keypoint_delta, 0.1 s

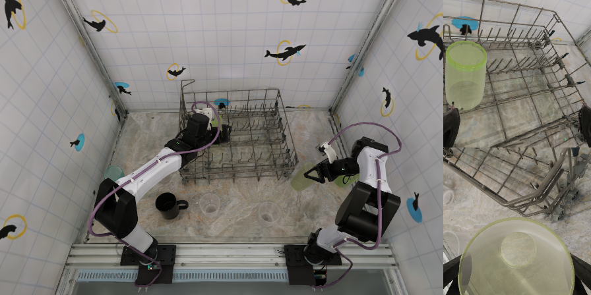R 330 793 438, -64 72 26, 69 41 59, 75. L -25 711 584, 44 48 75, 89 -37 -28, 95. Camera 971, -1 82 57, 100 2 0

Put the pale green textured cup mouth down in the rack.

R475494479484460520470482498 L508493467505465512511503501
